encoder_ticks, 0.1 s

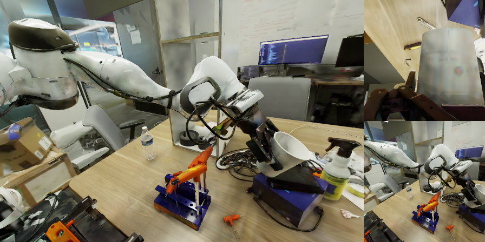R joints 46 76 -75 -116 51 144 49, 539 -367 268, -6 -67 -74, 100 -9 1, 75. Camera 134 -344 553, 73 54 -42, 56 -82 -8
2573,2912,1190,725,2627,3690,2604,75

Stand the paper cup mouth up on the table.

2634,2847,1171,676,2627,3680,2549,75
